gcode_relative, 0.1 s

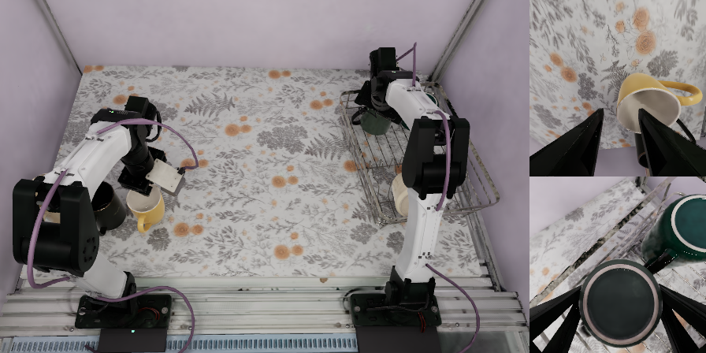R 536 -342 102, 45 -32 -83, -57 -82 1, 86. L 274 265 114, 6 -2 -100, -94 34 -6, 49. Camera -187 37 939, 51 -5 -86, -1 -100 4

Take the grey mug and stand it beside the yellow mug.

T1 G91 G1 X-1.1 Y0.2 Z8.3 A0.0 B0.0 C0.0 S44.5
T2 G91 G1 X3.5 Y-4.9 Z9.2 A-2.4 B1.3 C1.6 S50.1
